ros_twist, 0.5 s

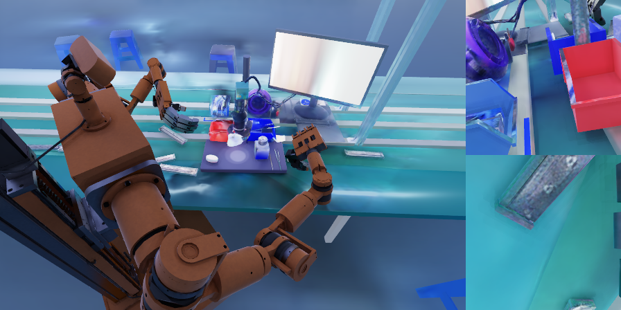R 721 -168 28, 20 -49 -85, -98 -8 -18, 66, tips -131 -45 138, -167 -121 132, -145 -151 130, -121 -177 117. L 405 428 102, 93 2 -37, 14 -94 31, 121, tips -131 38 143, -217 178 106, -191 209 105, -162 233 93. Camera 9 -557 845, 40 56 -72, 82 -58 0

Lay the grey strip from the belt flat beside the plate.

right_twist: {linear: {x: 0.026, y: 0.011, z: -0.024}, angular: {x: -0.13, y: 0.00, z: -0.03}}
right_gripper: {position: 0.065}
right_thumb: {thumb_x: 0.000, thumb_y: 0.000, thumb_z: 0.000}
right_index: {index_x: 0.000, index_y: 0.000, index_z: 0.000}
right_middle: {middle_x: 0.000, middle_y: 0.000, middle_z: 0.000}
right_ring: {ring_x: 0.000, ring_y: 0.000, ring_z: 0.000}
left_twist: {linear: {x: 0.000, y: 0.000, z: 0.000}, angular: {x: 0.00, y: 0.00, z: 0.00}}
left_gripper: {position: 0.121}
left_thumb: {thumb_x: 0.000, thumb_y: 0.000, thumb_z: 0.000}
left_index: {index_x: 0.000, index_y: 0.000, index_z: 0.000}
left_middle: {middle_x: 0.000, middle_y: 0.000, middle_z: 0.000}
left_ring: {ring_x: 0.000, ring_y: 0.000, ring_z: 0.000}
